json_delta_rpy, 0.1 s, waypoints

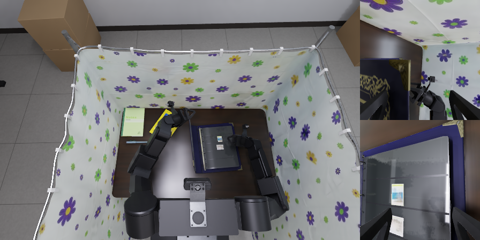R 423 -278 63, 45 45 -77, 7 -88 -47, 69. L 492 3 287, 46 -76 -45, 4 -49 87, 71. Camera 26 51 1289, 40 1 -92, -1 -100 -1

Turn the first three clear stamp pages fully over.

{"right": {"position": {"x": -3.3, "y": -5.3, "z": -6.0}, "rotation": {"roll": -7.3, "pitch": -0.1, "yaw": 0.7}, "grip": 0.70}, "left": {"position": {"x": -0.1, "y": 0.5, "z": -0.7}, "rotation": {"roll": -0.1, "pitch": 0.3, "yaw": -0.7}}}
